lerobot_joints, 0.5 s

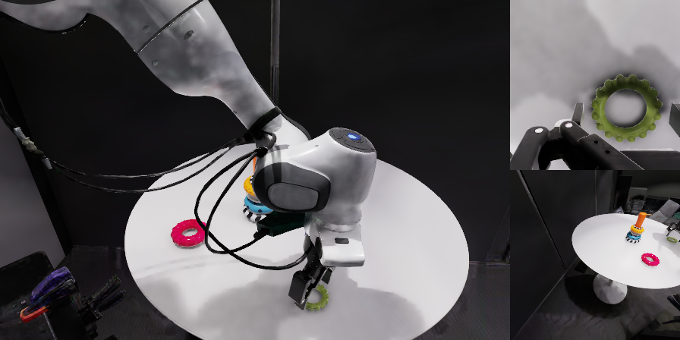R joints -5 45 -21 -106 33 140 40, 551 -255 14, -3 10 -99, 100 5 -3, 83. Camera 175 -494 537, 60 64 -48, 72 -69 -2
{"j1.pos": -4.9, "j2.pos": 45.2, "j3.pos": -21.3, "j4.pos": -105.9, "j5.pos": 32.9, "j6.pos": 140.5, "j7.pos": 40.2, "grip.pos": 94}

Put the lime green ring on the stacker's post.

{"j1.pos": -6.3, "j2.pos": 46.1, "j3.pos": -19.9, "j4.pos": -105.3, "j5.pos": 33.6, "j6.pos": 141.2, "j7.pos": 38.0, "grip.pos": 94}
